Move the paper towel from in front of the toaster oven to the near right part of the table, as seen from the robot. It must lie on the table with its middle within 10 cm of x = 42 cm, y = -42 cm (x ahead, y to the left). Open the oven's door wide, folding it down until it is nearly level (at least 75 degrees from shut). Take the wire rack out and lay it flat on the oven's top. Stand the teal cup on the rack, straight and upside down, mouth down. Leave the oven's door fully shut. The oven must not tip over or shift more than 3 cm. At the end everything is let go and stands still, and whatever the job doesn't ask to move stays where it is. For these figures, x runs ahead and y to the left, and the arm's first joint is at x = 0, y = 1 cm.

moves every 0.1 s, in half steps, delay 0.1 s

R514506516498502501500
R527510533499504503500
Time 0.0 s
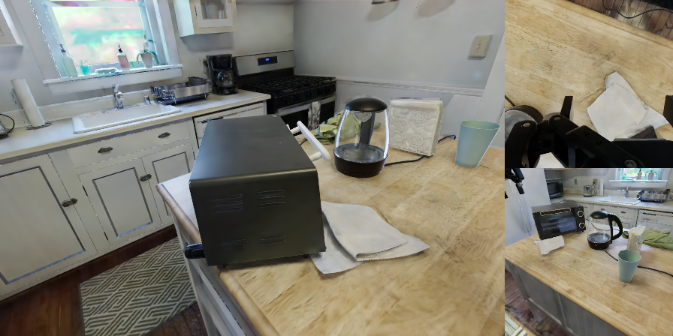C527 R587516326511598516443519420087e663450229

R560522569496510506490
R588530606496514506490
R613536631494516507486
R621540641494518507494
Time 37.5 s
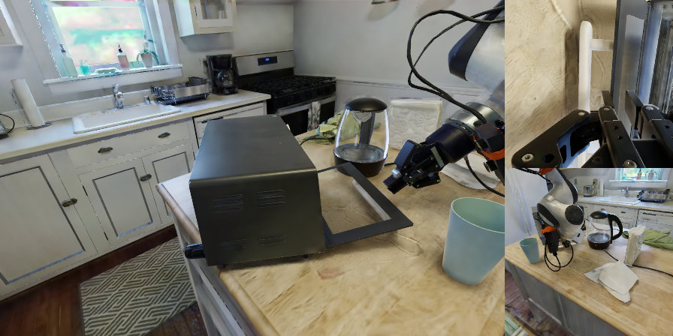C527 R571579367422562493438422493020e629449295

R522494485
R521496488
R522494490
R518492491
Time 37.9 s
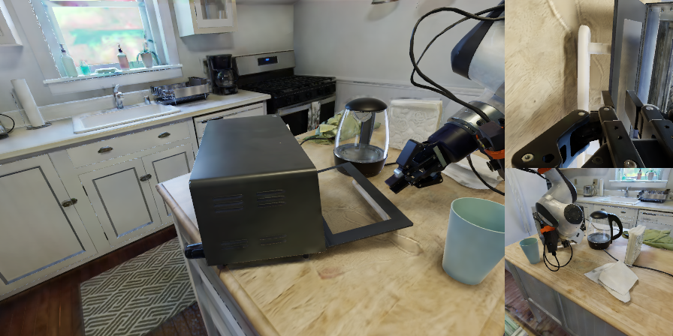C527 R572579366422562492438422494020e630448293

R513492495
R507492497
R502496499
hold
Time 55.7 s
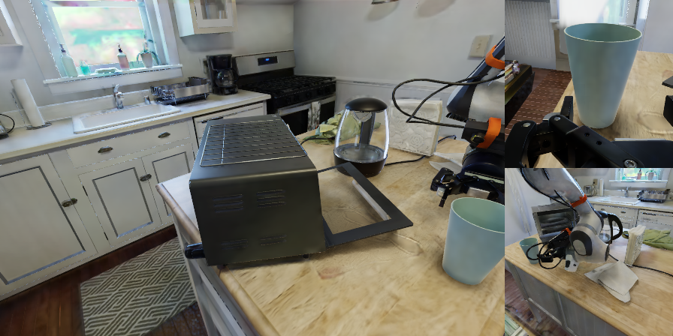C527 R593579338432520429427498569087e633468321

R522492496495490498500
R522494492494492496500
R517496494494494496500
R509498497495498498500
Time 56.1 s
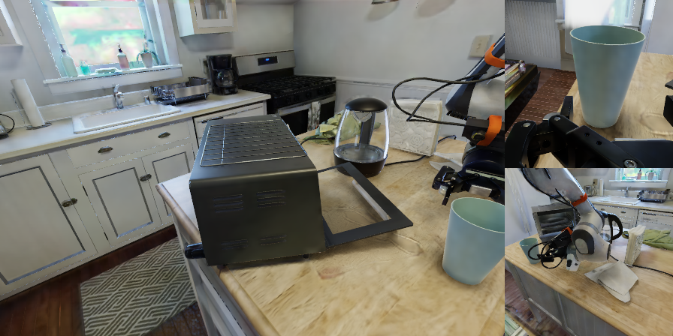C527 R596578338435520427425498566087e634468321

hold
hold
hold
hold
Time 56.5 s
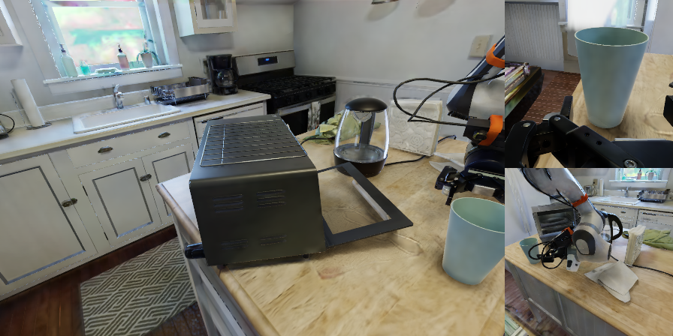C527 R596578337435519426425500566087e634469321

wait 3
R492502490
R484506480
R465512458
R447518437
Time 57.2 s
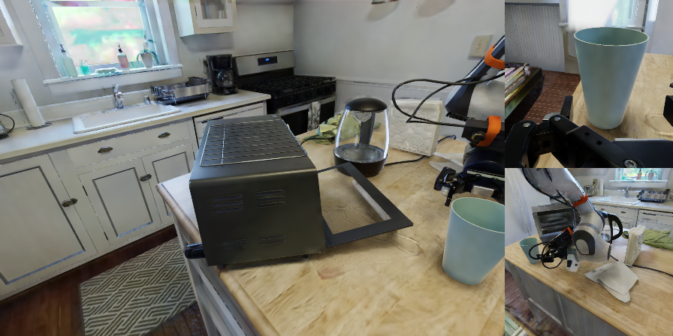C527 R595578336436518425424500565087e634469321

R437524427
R432522425506502498500
R436516432508504499500
R444510440508506499500
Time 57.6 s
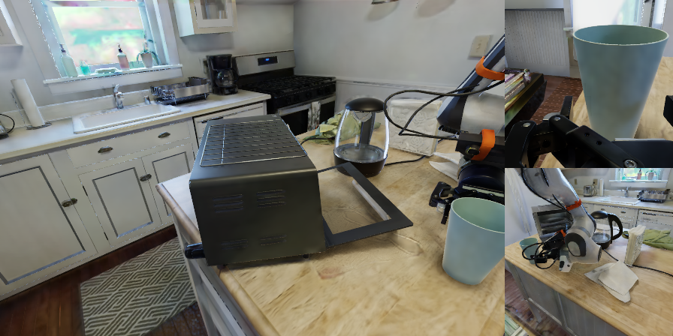C527 R588581328437516424423503564087e631469321

R458504456510508498500
R468502467511508500500
R480500480511508500500
R485498488509508501500
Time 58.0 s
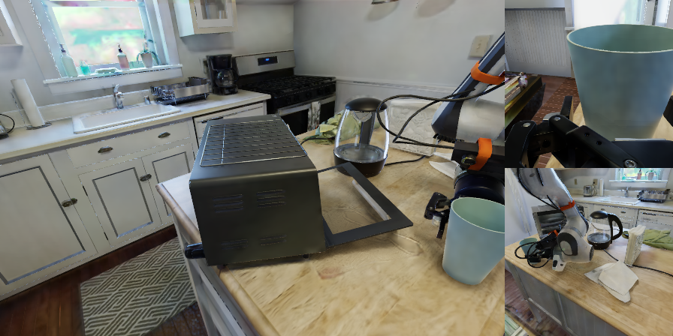C527 R583583321438516423423503563087e629467319

R488500492509508501500
R489500493509508501500
R489500493509506501460
R490500495509506501460
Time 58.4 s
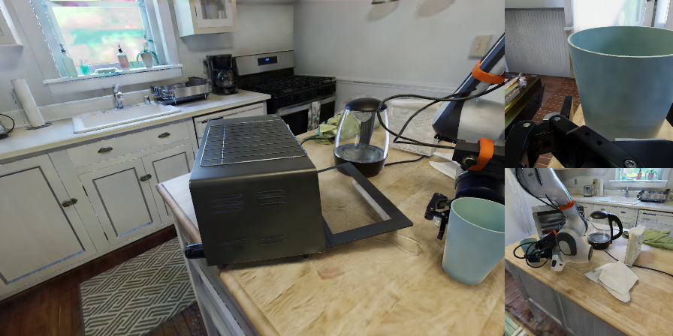C527 R583583321437516424423503564086e629466318

R492498495508506499460
R494498496506504498460
R499482498504502499460
R503468501502500499460
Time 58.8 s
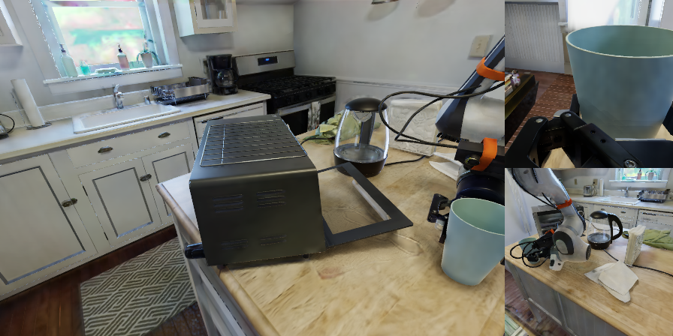C527 R581582320435519426425500566074e629464316

R507434506
R510404509
R512386510
R514382510
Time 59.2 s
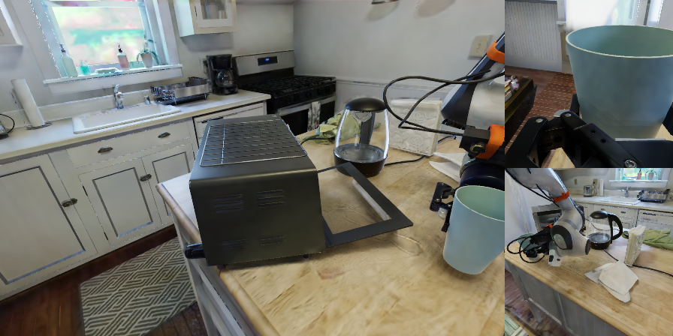C527 R581573322434520427425498566074e630458310

R516406503494498496490
R516430498494496496490
R517460494492496496490
R519482493492494496490
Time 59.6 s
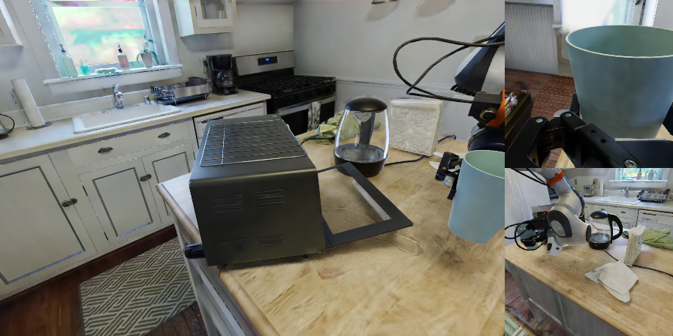C527 R581560323433521428426496568074e632452302

R519494493492494495490
R518496496490494495490
R518496497492494495490
R517496500492494496490
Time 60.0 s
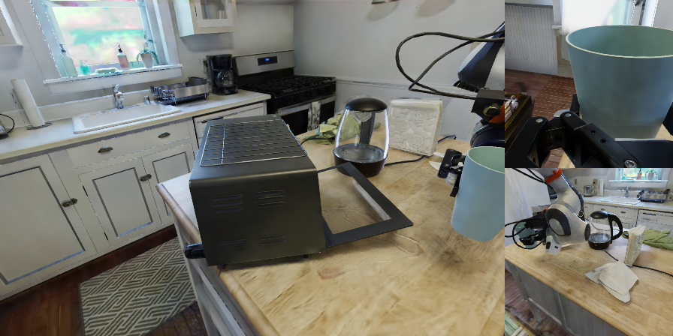C527 R581560322433520428426497568074e633452301

R516498503494496496490
R510498505495496498490
R505500509
R503502507
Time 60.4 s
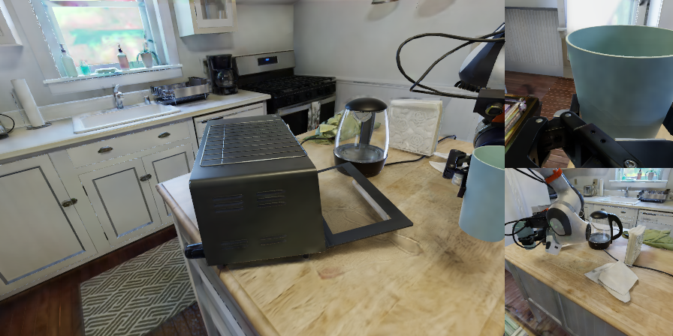C527 R583559321435520426425500566074e633452301

R500504506
R499504503
hold
hold
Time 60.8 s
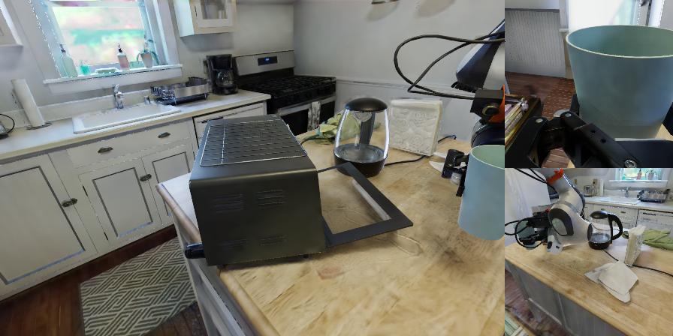C527 R583560322436519426424501566074e633452302

hold
hold
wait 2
R489486504509502514490
R479472512517504523490
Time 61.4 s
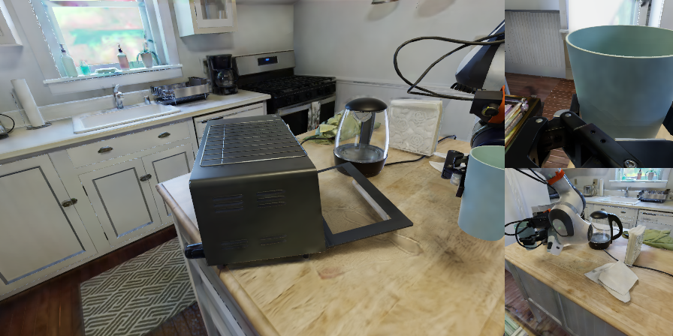C527 R583560322436519426424500565074e633453302

R455444529537508548490
R436418545554512570490
R419402558569516581490
R415396564576518585490
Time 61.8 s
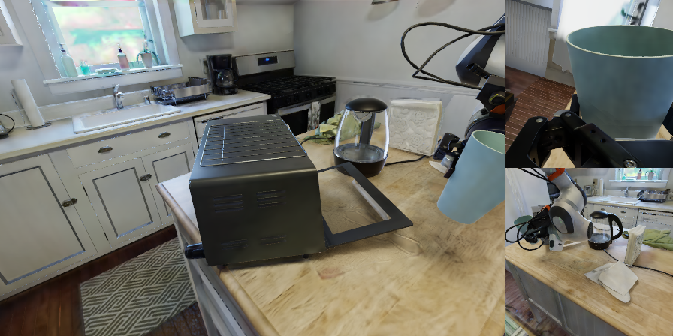C527 R576551328429514431432465564074e633451300

R410400568583520585490
R408408568586522583490
R407418571589524580490
R406426573592526575490
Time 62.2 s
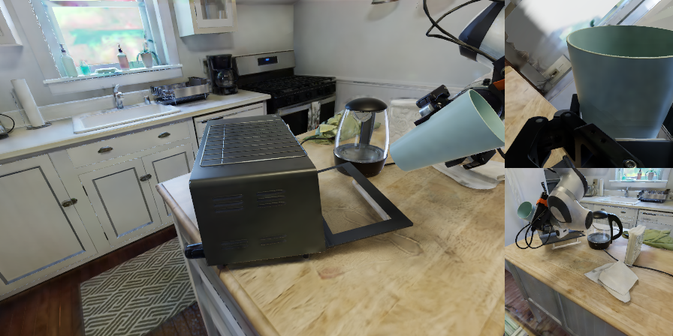C527 R564538337420508441458422547074e634449296

R401438579596530569490
R398446581599532566490
R393454580601534560490
R391460579602536556490
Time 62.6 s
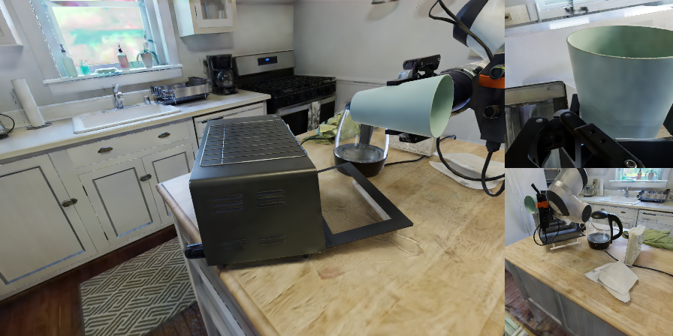C527 R550527348411500454497400507074e632448294

R386468577602538552490
R384474577604540549490
R381484576606540544490
R379494577606542539490
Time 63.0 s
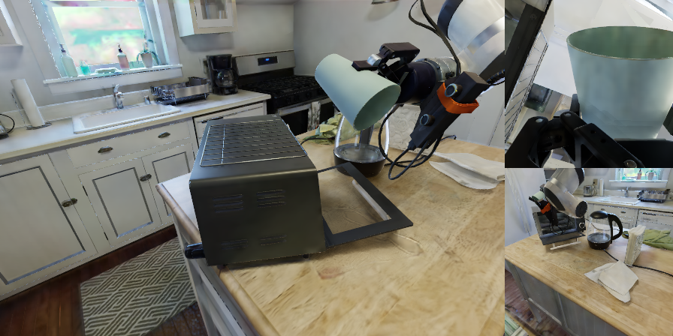C527 R534520359405492469522413455074e629449294

R377506576607544535490
R374514575607546531490
R374526568603548526490
R372532564602548522490
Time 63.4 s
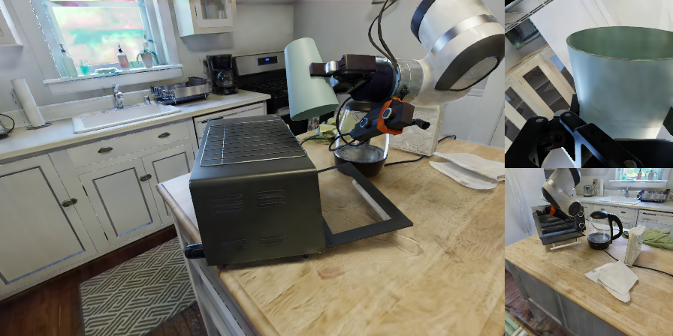C527 R517517368402485483522455414074e624451297

R380540557578538514490
R388544550556530507490
R409548542535520502490
R427550538523516500490
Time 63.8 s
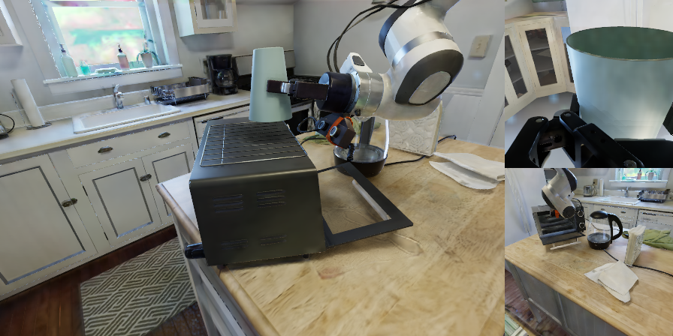C527 R500519374402480493509492401074e618455302

R449554530514512497490
R466556523507510497490
R477556517505508496490
R481552513502508495490
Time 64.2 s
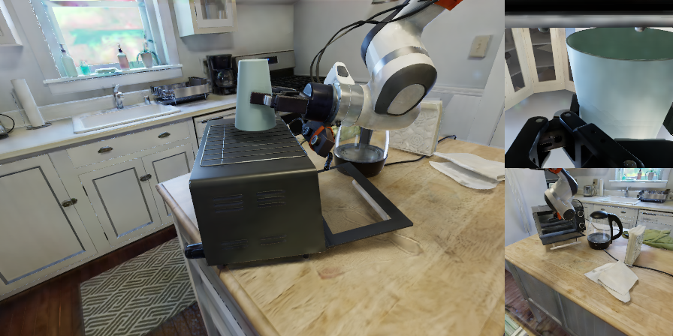C527 R494523377402479494506498400074e614460306

R482544509502508495490
R483536506503506497490
R484528504503506497490
R486524503503506497490
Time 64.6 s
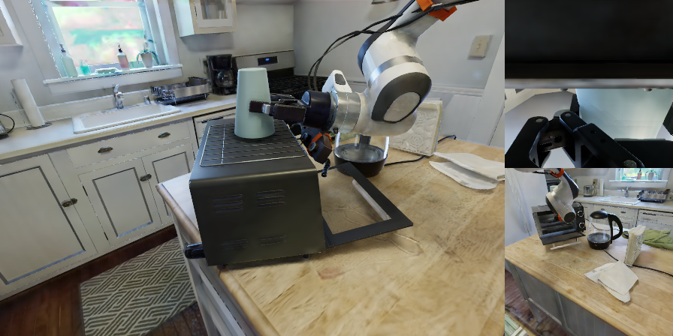C527 R493527378402479495505499400074e613462308

R488522502503506497514
R488520502502506495514
R488520502502506495514
R491520503502506495508
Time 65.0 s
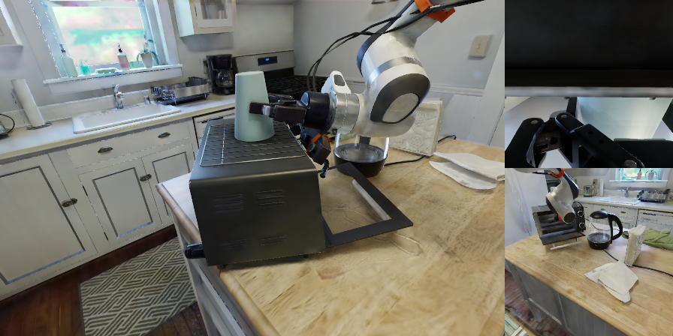C527 R493528378402479496505499400088e612462309

R493518503
R499512503
R501506504
R504502505
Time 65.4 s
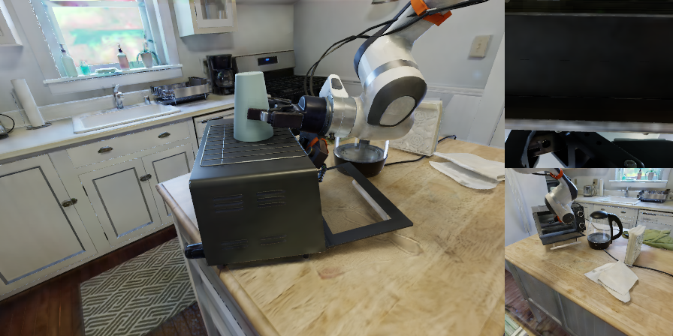C527 R491530378402481497503500400088e611463308

R503500503
hold
hold
hold
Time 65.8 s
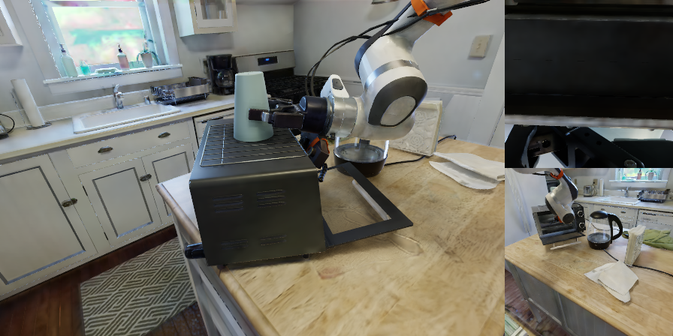C527 R492530379402481498502500400088e611463308

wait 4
R508494499
R515490499
R531480497
R547470495
R563462492
R577458484
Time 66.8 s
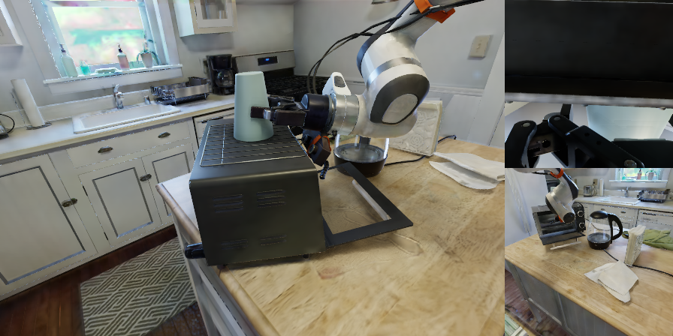C527 R495528381402481499501501400088e613461307

R597462481
R615470476496494501500
R635496473480496492492
R651520470465500485492
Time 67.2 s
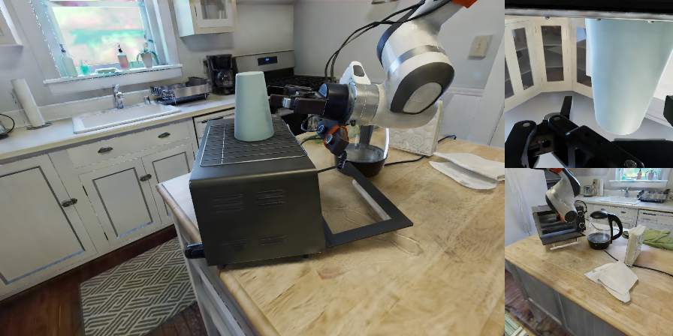C527 R505525382402481500500501400086e617457304

R662550459442504477482
R669566450427508470488
R671584443417510465478
R668590440411512461487
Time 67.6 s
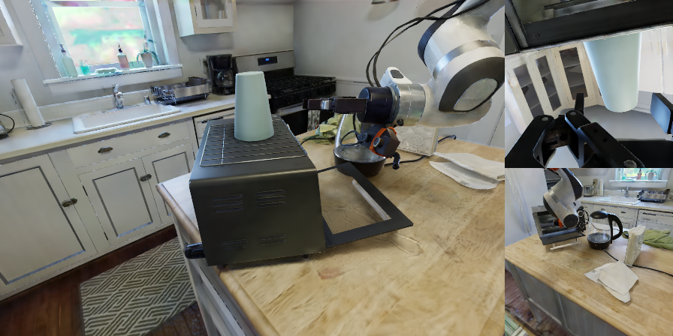C527 R530536381400497509493470405067e625451298

R661598438411514461475
R654602438409514461485
R643614438409514461472
R636622441409514461479
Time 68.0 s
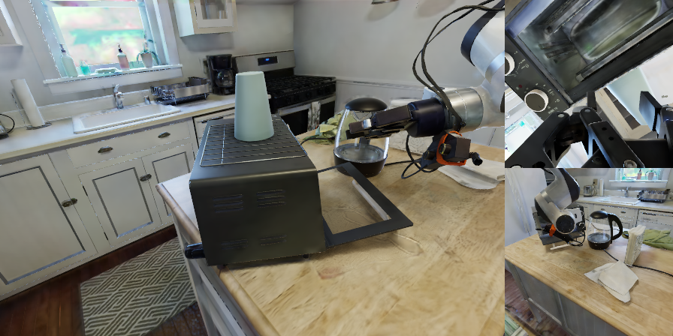C527 R551550377403519513478438425043e630447292

R618634445411514463487
R605640448411516463500
R579640454419514466500
R562640460424512468500
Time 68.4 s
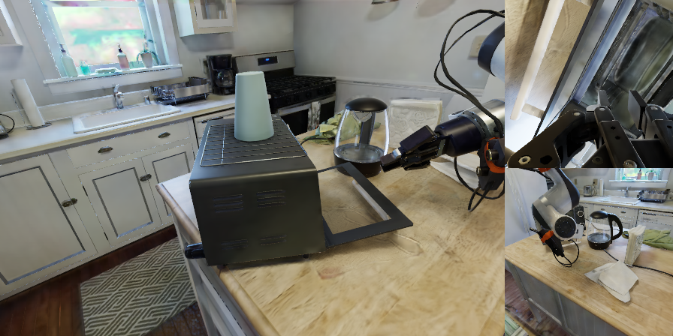C527 R570572370411545507456418464026e632448294

R539622468437508474500
R527606479447506479500
R517578487460504485500
R510556492471502490500
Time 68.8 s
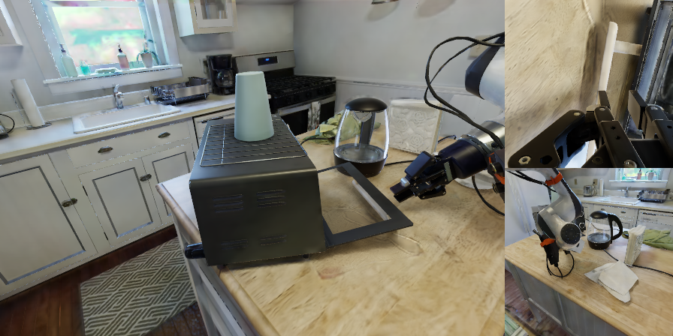C527 R575588366417555498445417488026e630452301

R505534492480500492500
R504518492485500495500
R503510490490498497500
R502506489492498496500
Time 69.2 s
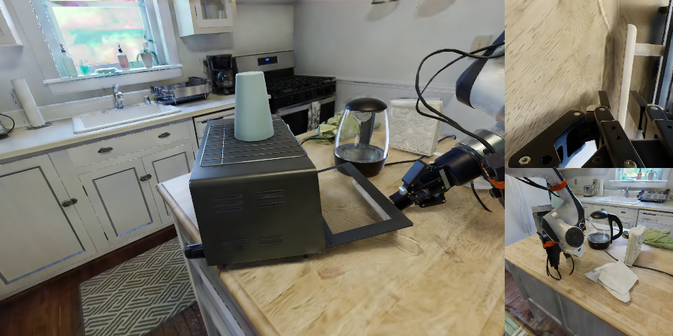C527 R576591367418557496444418494026e629454304

R502506489492498496500
R502506489492498496500
R500504489495498498500
R500504494
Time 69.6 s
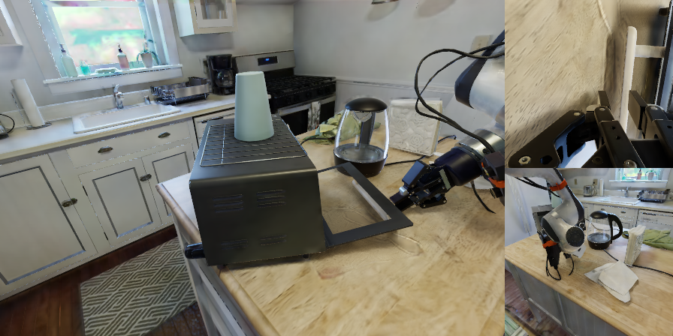C527 R576591366418557495443418495026e629454304

R499502496
hold
hold
hold
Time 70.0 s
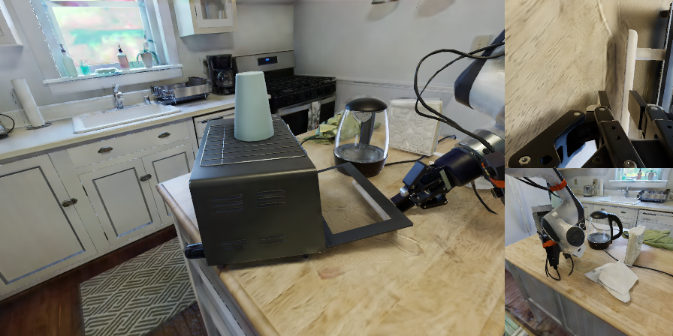C527 R576592365419558494442418496026e629454304

R493502498
R487502499
R471504498
R461504499
R451506501
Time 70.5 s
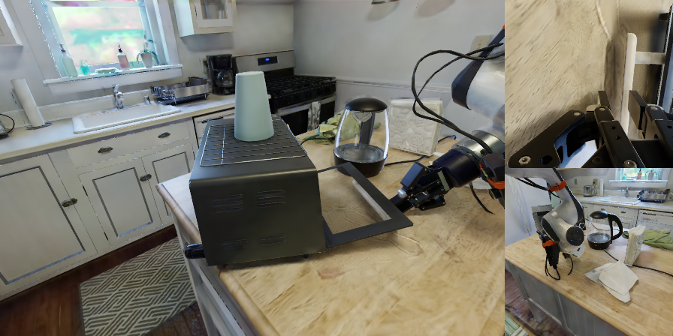C527 R574592364419558492442419495026e628455304

R448508502
R451508505
R457508505
R469506509
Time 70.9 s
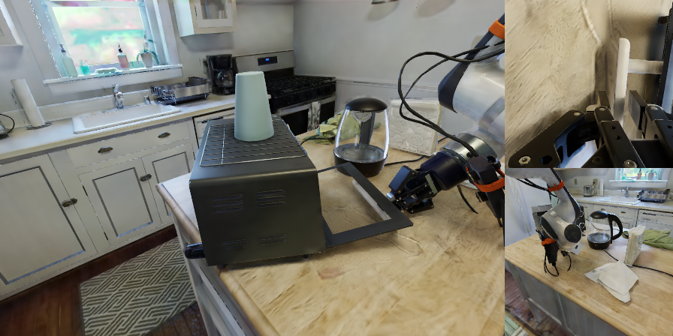C527 R567593363419558491442419495026e626455305

R478504510501506504500
R487502511501506504500
R492500512501506504500
R492492512502506499500
